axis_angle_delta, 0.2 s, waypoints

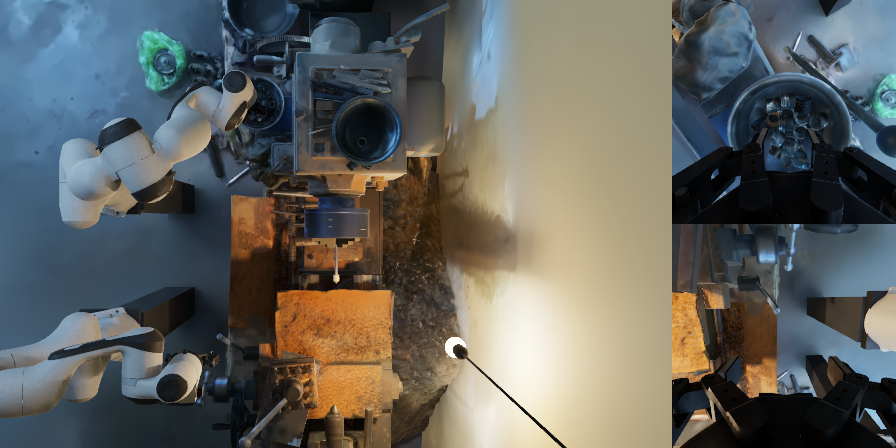R 321 -253 309, -5 1 -100, -100 1 5, 85. L 441 548 17, 1 -1 -100, -88 48 -1, 36. Camera 689 141 1981, 3 0 -100, 100 1 3

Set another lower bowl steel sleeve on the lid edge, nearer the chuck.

left position: 0.6 0.8 -2.9; rotation: 0.45 0.04 -0.89 0.8; gripper: 3.6
